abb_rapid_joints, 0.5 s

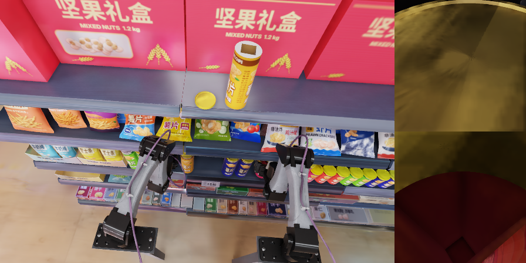R joints -2 169 52 84 7 4, 422 -316 131, 83 -16 -53, -18 -98 1, 83. L joints -15 171 55 86 -24 -13, 427 233 139, 87 19 -45, 21 -98 -1, 83. Camera -85 46 1173, 55 2 -84, 7 -100 2
T_ROB_R: MoveAbsJ [-1.9,169.2,52.3,84.3,7.2,4.2], vmax, fine, tool0;
T_ROB_R: g_MoveTo 82.6;
T_ROB_L: MoveAbsJ [-15.4,170.8,55.2,86.0,-24.4,-12.6], vmax, fine, tool0;
T_ROB_L: g_MoveTo 82.7;

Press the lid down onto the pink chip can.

T_ROB_R: MoveAbsJ [-1.7,166.9,49.2,86.1,7.3,4.3], vmax, fine, tool0;
T_ROB_R: g_MoveTo 82.5;
T_ROB_L: MoveAbsJ [-16.1,169.5,52.8,86.3,-24.8,-13.4], vmax, fine, tool0;
T_ROB_L: g_MoveTo 83.4;
